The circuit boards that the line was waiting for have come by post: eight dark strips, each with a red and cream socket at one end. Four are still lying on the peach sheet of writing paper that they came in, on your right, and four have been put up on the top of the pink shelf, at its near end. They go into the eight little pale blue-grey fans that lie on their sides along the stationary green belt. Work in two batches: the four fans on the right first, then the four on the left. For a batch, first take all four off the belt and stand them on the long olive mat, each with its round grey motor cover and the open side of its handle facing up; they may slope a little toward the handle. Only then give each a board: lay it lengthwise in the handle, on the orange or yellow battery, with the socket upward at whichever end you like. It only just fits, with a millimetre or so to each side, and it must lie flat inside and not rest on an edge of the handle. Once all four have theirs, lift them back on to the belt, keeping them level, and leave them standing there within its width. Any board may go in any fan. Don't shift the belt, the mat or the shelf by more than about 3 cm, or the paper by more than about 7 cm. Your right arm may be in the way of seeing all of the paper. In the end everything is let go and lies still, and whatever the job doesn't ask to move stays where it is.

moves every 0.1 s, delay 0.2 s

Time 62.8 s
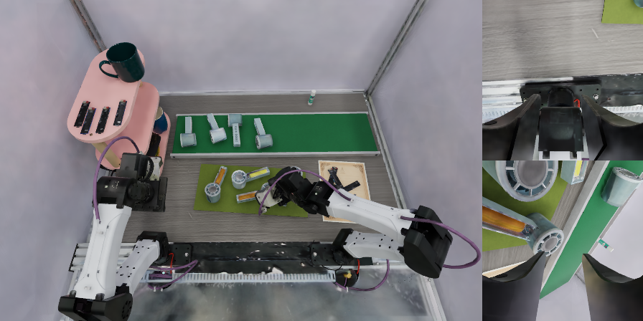C561 R538715354477577559461437567043 L428699322502594535600500495046

R564514499473511506500
R563512491472512511500
R559507480474515519500
R554502473476517525500
R545494468482520532500
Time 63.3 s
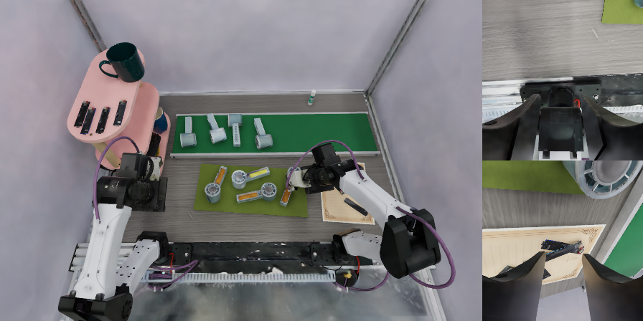C561 R570725354489595531486468594043 L428699322502594535600500495046

R538488467487523536500
R531482472496526537500
R527477478503527536500
R524483487509525529500
R523490493512522523500
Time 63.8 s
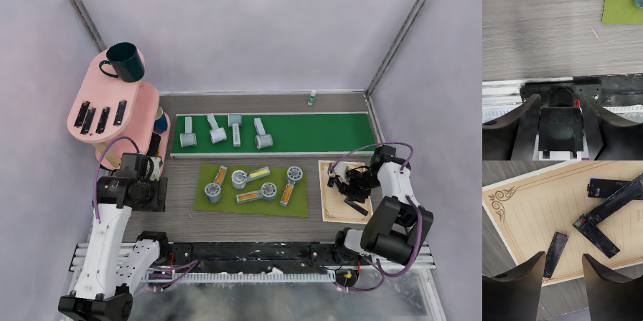C561 R593726340465592519537495593043 L428699322502594535600500495046

R517501498512515515500
R512509501511510510500
R502511502509503506500
R497512503507500504500
R498505506508498501500
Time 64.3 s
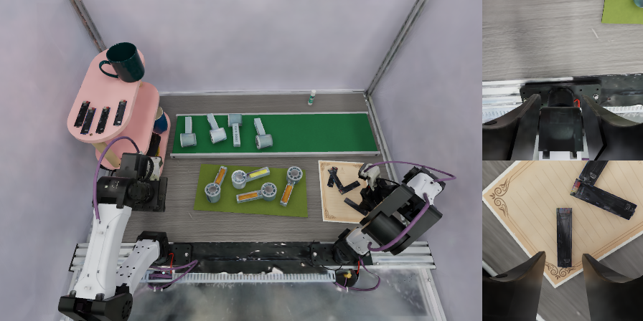C561 R602727334453581536565504576043 L428699322502594535600500495046

R501501507508498500500
R503498508508498499500
R503497508507498499500
R502497507507498500500
R502497507506498500500
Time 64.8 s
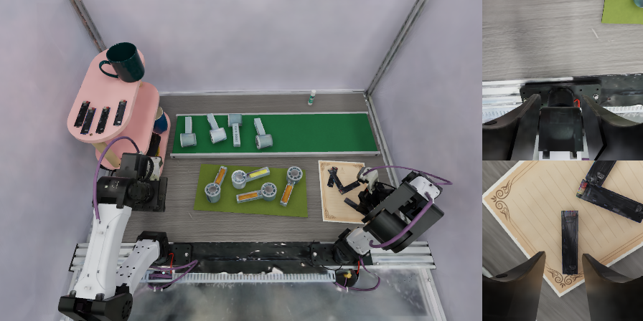C561 R601730333451579537565504576043 L428699322502594535600500495046

R501497506505499500500
R501498504504499500500
R501498503
R501499501
hold
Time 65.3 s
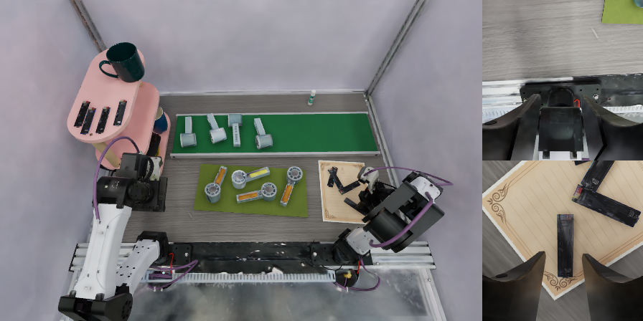C561 R601730334450577540564501577043 L428699322502594535600500495046

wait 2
R503505502500500499500
R506510504501500498500
R505520503
R503527501
R499528498499500500500
